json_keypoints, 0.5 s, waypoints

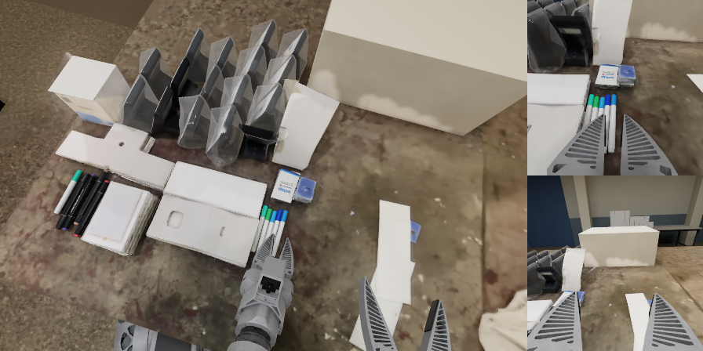R 329 -458 224, 87 -32 -37, -36 -93 -5, 119. L 449 -276 54, 68 -30 -67, -37 -93 4, 27. Camera 386 -205 710, 34 -7 -94, -8 -100 5
{"right": {"points": [224.1, -420.3, 268.6, 353.7, -393.4, 227.3, 304.1, -523.1, 221.1]}, "left": {"points": [366.8, -240.8, 134.0, 439.9, -298.4, 54.7, 457.2, -254.6, 52.7]}}

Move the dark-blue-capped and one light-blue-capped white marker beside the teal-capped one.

{"right": {"points": [224.1, -420.2, 268.6, 353.7, -393.5, 227.4, 304.0, -523.1, 221.1]}, "left": {"points": [370.9, -241.7, 109.2, 442.5, -303.1, 30.1, 462.7, -251.8, 27.8]}}
